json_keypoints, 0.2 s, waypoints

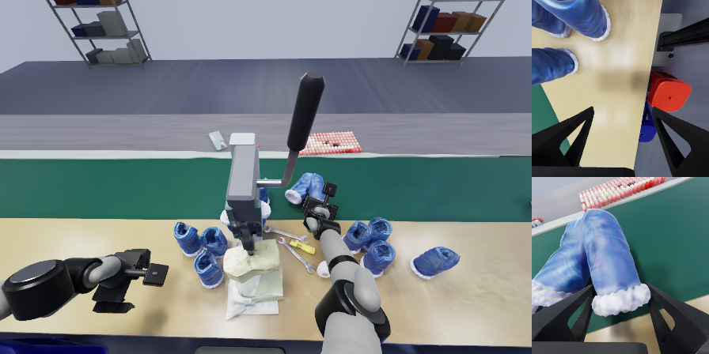R 627 -346 50, 78 -13 -61, -28 -95 -16, 73. L 297 179 164, -1 -2 -100, -100 -1 1, 89. Camera 172 -161 739, 65 3 -76, 2 -100 -2
{"right": {"points": [533.6, -330.8, 123.1, 640.3, -302.6, 57.1, 614.3, -390.3, 42.5]}, "left": {"points": [298.4, 181.2, 284.1, 242.2, 178.6, 164.8, 351.4, 179.3, 163.4]}}

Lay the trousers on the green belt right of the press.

{"right": {"points": [535.9, -327.8, 108.3, 637.3, -320.1, 39.4, 621.3, -369.3, 30.4]}}
